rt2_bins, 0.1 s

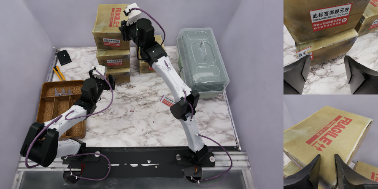R 529 92 393, 80 60 0, 60 -80 2, 25. L 381 179 180, 95 -25 -16, -25 -97 4, 63. Camera -133 -19 982, 46 1 -89, 4 -100 1

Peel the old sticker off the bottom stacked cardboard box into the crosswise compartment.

0 128 128 128 128 128 128 174 127 133 124 124 130 139 56
